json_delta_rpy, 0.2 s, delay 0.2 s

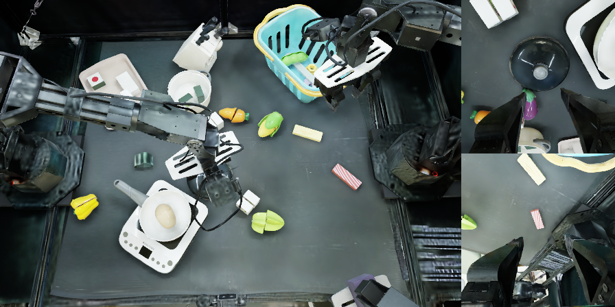R 72 -248 215, -14 -9 -99, 51 -86 1, 51. L -25 46 97, 1 0 -100, -43 90 -1, 44. Camera -267 -10 806, 36 0 -93, -2 -100 -1

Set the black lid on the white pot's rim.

{"right": {"grip": 0.84}, "left": {"grip": 0.72}}
